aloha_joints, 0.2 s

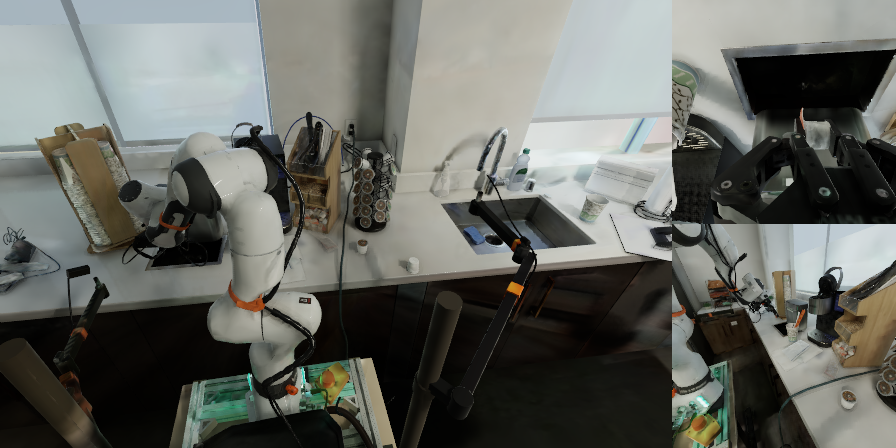R joints -5 11 42 -126 -56 147 85, 529 339 145, 51 -5 -86, 10 100 1, 27. Camera -516 -86 915, 79 -12 -59, -15 -99 0
[-0.081, 0.193, 0.729, -2.191, -0.981, 2.558, 1.486, 0.31]

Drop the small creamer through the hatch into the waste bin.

[0.029, 0.482, 0.638, -1.952, -1.144, 2.467, 1.571, 0.00]
